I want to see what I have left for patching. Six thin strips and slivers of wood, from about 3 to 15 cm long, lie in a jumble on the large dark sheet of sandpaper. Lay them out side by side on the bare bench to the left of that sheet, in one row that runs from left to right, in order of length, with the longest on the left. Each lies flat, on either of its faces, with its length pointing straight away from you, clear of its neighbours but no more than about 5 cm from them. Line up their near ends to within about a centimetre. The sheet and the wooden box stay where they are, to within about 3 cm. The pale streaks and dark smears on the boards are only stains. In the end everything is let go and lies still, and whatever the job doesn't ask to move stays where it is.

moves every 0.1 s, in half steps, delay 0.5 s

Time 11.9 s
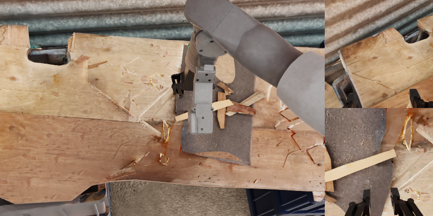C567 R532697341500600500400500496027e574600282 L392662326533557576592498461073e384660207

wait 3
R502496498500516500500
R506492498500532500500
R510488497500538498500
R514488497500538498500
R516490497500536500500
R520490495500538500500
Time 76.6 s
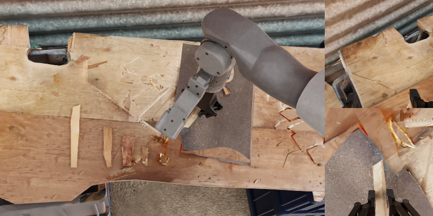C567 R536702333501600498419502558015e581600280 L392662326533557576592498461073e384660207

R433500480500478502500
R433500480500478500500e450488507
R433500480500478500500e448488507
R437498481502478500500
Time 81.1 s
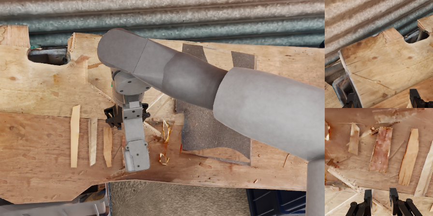C567 R499702324498600499402498478024e560603285 L392662326533557576592498461073e384660207

R564500528500488502500
R564500528500488502500
R562502529500488502500
R560502529498488502500
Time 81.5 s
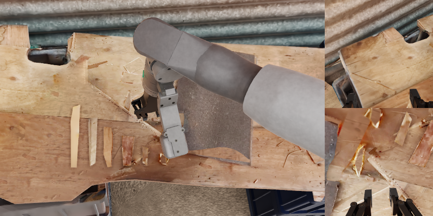C567 R513702331498600499406498467024e570606284 L392662326533557576592498461073e384660207

R560502527498488502500e500468496
R568498532500486500500
R570496534502486498500
R568500530500488500500
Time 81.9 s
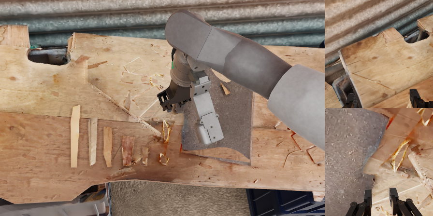C567 R526701337497600499410497457024e576608283 L392662326533557576592498461073e384660207

R539502518
R535506516500496500500e488482501
R537508518500492500500e484482503
R551502523502492496500
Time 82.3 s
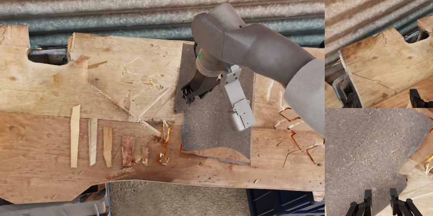C567 R538702342496600498415495447024e578606282 L392662326533557576592498461073e384660207

R527502513
R519504509502496500500
R517508511
R523508511500496498500
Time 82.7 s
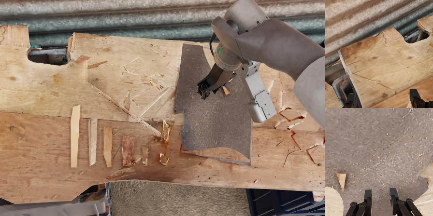C567 R546703346494600497419493442024e578605282 L392662326533557576592498461073e384660207

R516508507
R512508507500496500500e504514500
R512508507e508516500
R510506505500498502500
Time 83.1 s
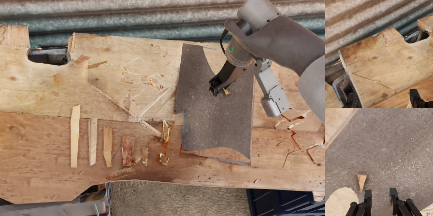C567 R552703348495600497421494439024e577605282 L392662326533557576592498461073e384660207

R512506505
R510504505
R504502504
R500500502
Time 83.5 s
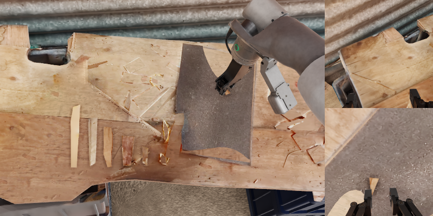C567 R555704350496600497423495437024e576606282 L392662326533557576592498461073e384660207

hold
hold
hold
hold
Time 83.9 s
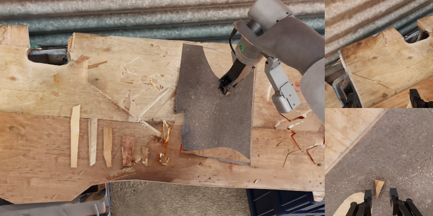C567 R557705351495600497423494436024e577608282 L392662326533557576592498461073e384660207

hold
R502506498
R504510496
R502512492
R500510494
R498510498
R498510498
R498510500
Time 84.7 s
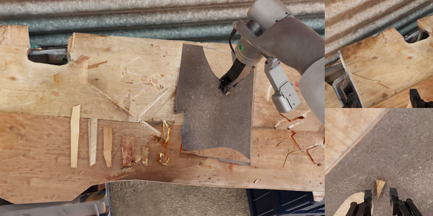C567 R557706351495600497424495436024e577608282 L392662326533557576592498461073e384660207

R496510500
R496510500
R496510500e506514500
R496510500e506516500
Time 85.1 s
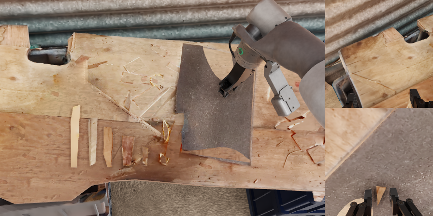C567 R558708350495600497424495436024e577609282 L392662326533557576592498461073e384660207

R500500500500500500500
R500500500
hold
hold
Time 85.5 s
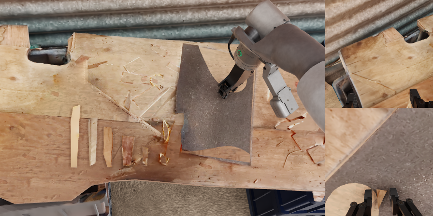C567 R558710350496600497424495436024e577610283 L392662326533557576592498461073e384660207

R500506498500500500495
R500510498500500500495
R500510498500500500494
R502508498500500500494
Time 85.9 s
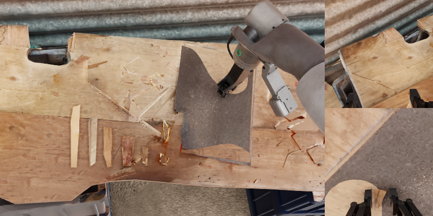C567 R557710351496600498424495436024e578611282 L392662326533557576592498461073e384660207

R502508498500500500494
R502506498500500500494
R504506498500500500495
R504506498
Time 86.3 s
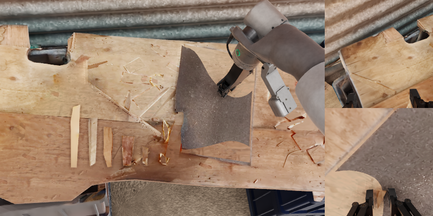C567 R557710351496600498424495436020e577612283 L392662326533557576592498461073e384660207

R504506498
R504504498
R504496498
R504488498
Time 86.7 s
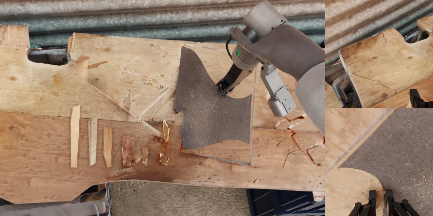C567 R557711351495600498424495435013e578612283 L392662326533557576592498461073e384660207

R504472498498502500495
R502456500500502500507
R502468502
R500486502
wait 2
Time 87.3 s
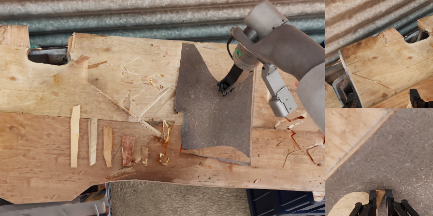C567 R557709350495600497424495436012e578611282 L392662326533557576592498461073e384660207

hold
R485494487500504500500
R474488473500508500500
R460486460498508500500
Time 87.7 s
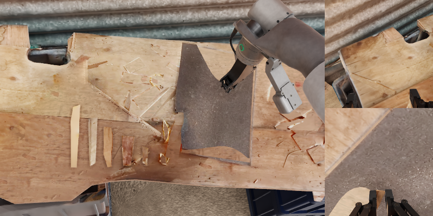C567 R558705350496600498423495436012e579608282 L392662326533557576592498461073e384660207

R455486454500508500500
R451490451500508500500e517478489
R453494449498508500500e508468492
R463494452500508496500
R459496452502508498500
R459498450500508498500
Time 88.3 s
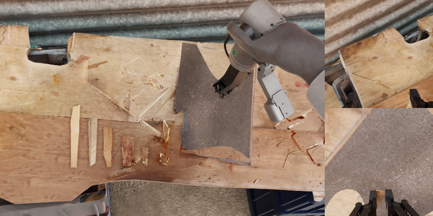C567 R554703346497600498420496440012e583607280 L392662326533557576592498461073e384660207

R459500450500508496500e480458499
R459500452500506496500e476460499
R461498452502506496500
R459498452502508498500
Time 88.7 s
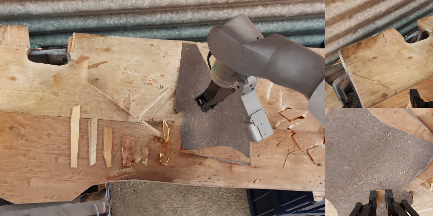C567 R543702335497600498415496447012e585602278 L392662326533557576592498461073e384660207

R457500450500508496500
R459500452500508496500e490498503
R459502452500508498500e496508504
R470502468
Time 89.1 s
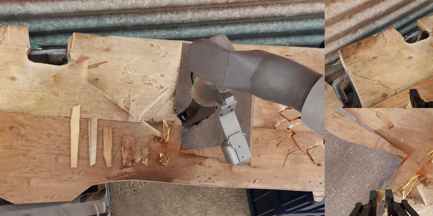C567 R535702326498600498412497452012e583596278 L392662326533557576592498461073e384660207

R476506473498504500500
R474510473500506498500
R474510469e494514506
R485506479e504518504
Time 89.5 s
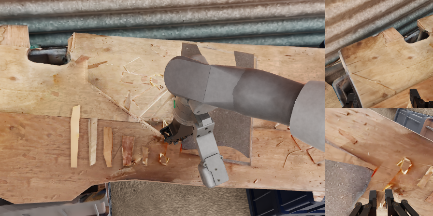C567 R526701315500600499409499459012e580593278 L392662326533557576592498461073e384660207

R487512485498502502500
R491518490
R494518492500502500500
R494516492
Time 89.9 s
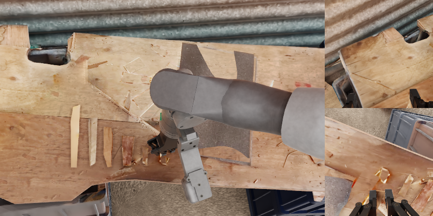C567 R520703310500600498407499463012e578593279 L392662326533557576592498461073e384660207

R496516492500502498500
R498516492
R496514494e500518504
R498512496e504518504
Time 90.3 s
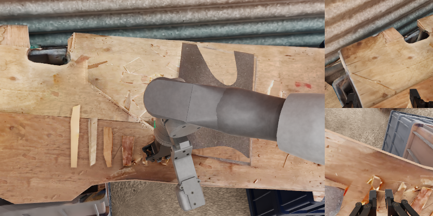C567 R518705307500600498407499464012e579596280 L392662326533557576592498461073e384660207

R498506498500502502514
R500502502500502500509
R500500502500500500505
hold
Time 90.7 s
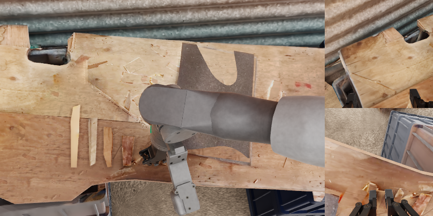C567 R517708306501600498406500465012e577598280 L392662326533557576592498461073e384660207

hold
hold
hold
hold
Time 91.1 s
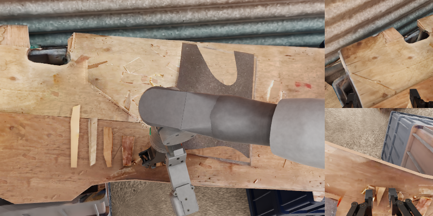C567 R517709305500600498406500465022e578599281 L392662326533557576592498461073e384660207

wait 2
R498484500
R498466500500504500500
R486452507502510500500
R477448515504514500500
R463452520506516502540
R457458524506516502540
R453464525504516500540
R451468527506516500520
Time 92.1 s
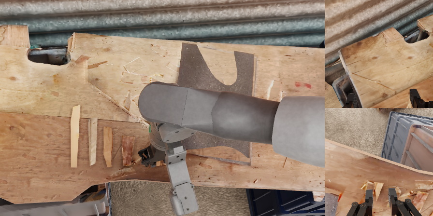C567 R516705305500600498405499468021e578597280 L392662326533557576592498461073e384660207

R453474527506514500509
R459480520504512500500
R467484516502510500500
R480492509
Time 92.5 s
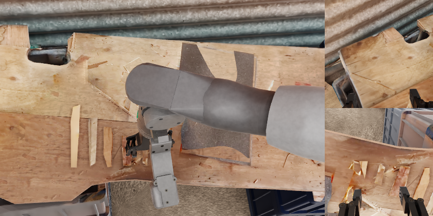C567 R509696309499600500402499479057e574593280 L392662326533557576592498461073e384660207

R484494509502504500500
R484494507502506500500
R484492505e476484497
R486492505500504500500e478484497
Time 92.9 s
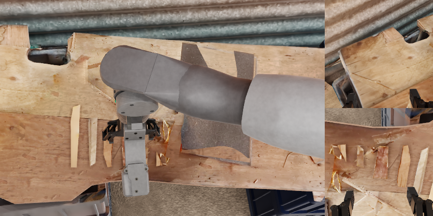C567 R501691314499600503401500489071e567592281 L392662326533557576592498461073e384660207

R490492509
R490494509502504498500
R490494505
R490496503500504500500
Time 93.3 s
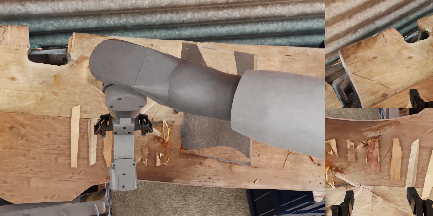C567 R497690315499600504400499492071e563591282 L392662326533557576592498461073e384660207

R494498502
hold
hold
hold
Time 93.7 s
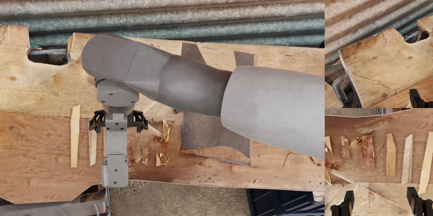C567 R495688317499600505400500495071e560590281 L392662326533557576592498461073e384660207

hold
hold
hold
hold
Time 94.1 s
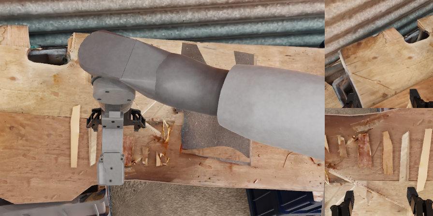C567 R494688317499600505400499496071e559590281 L392662326533557576592498461073e384660207

hold
hold
hold
hold
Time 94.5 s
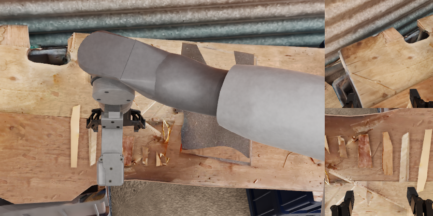C567 R494688317499600505400499496071e559590281 L392662326533557576592498461073e384660207

hold
hold
hold
hold
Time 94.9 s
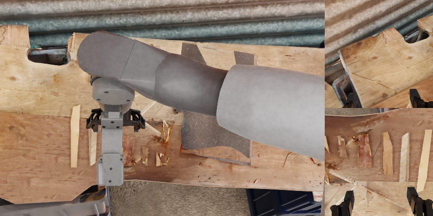C567 R494688317499600505400500496071e559590281 L392662326533557576592498461073e384660207

done
